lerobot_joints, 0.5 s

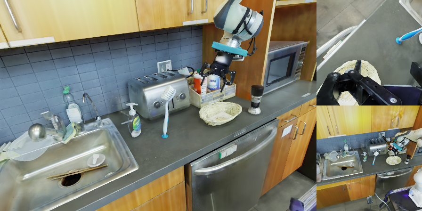R joints 2 10 -4 -125 43 121 21, 524 110 200, -7 57 -82, 79 53 31, 86. Camera 1 642 479, 81 -41 -42, -49 -86 -11
{"j1.pos": 2.1, "j2.pos": 9.9, "j3.pos": -3.8, "j4.pos": -124.7, "j5.pos": 42.7, "j6.pos": 120.8, "j7.pos": 21.2, "grip.pos": 99}

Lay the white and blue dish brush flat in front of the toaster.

{"j1.pos": 3.0, "j2.pos": 21.6, "j3.pos": -0.5, "j4.pos": -118.4, "j5.pos": 57.4, "j6.pos": 123.7, "j7.pos": 27.7, "grip.pos": 99}
